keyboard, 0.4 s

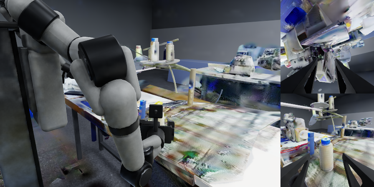R 64 283 611, 15 -11 98, 99 -1 -15, 73. L -386 221 1168, 74 57 35, -22 -29 93, 39. Camera 388, 0 28 96, 100 0 0

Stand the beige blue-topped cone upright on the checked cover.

R> f1 s2 z2
